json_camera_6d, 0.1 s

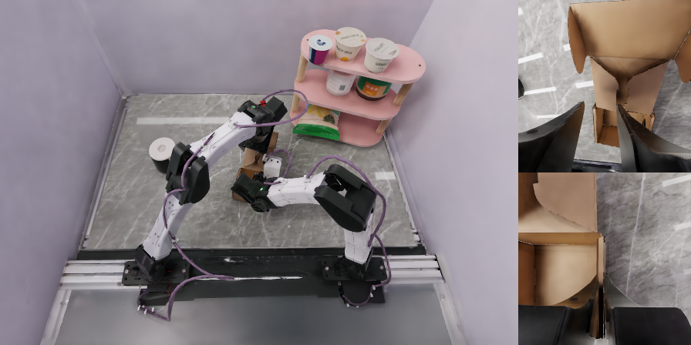R 25 57 1027, 16 -33 93, 97 20 -9, 6. L -27 -84 1005, -12 9 99, 95 31 9, 44. Camera 949, 3 -51 -86
{"right": {"position": [0.025, 0.057, 1.027], "rotation": [0.155, -0.921, -0.358, 0.975, 0.201, -0.095], "gripper": 0.006}, "left": {"position": [-0.027, -0.084, 1.005], "rotation": [0.302, -0.946, 0.120, 0.946, 0.314, 0.087], "gripper": 0.044}}

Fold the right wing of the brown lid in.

{"right": {"position": [0.026, 0.057, 1.027], "rotation": [0.155, -0.920, -0.360, 0.975, 0.202, -0.096], "gripper": 0.000}, "left": {"position": [-0.029, -0.076, 1.024], "rotation": [0.309, -0.943, 0.120, 0.942, 0.321, 0.100], "gripper": 0.045}}
